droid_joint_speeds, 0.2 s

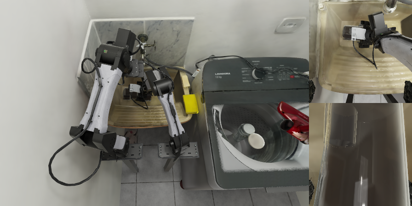R joints 20 147 80 3 -24 -65, 439 86 54, 24 51 -83, 97 -6 24, 94. L joints -17 77 99 -85 -7 -15, 274 87 511, 47 0 -88, 0 -100 0, 94. Camera -184 -5 1088, 47 -3 -88, -3 -100 1

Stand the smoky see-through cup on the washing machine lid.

[0.02, 0.09, 0.08, 0.02, -0.02, 0.00, 0.00, 0.00, 0.00, 0.00, 0.00, 0.00, 0.00, 0.00]
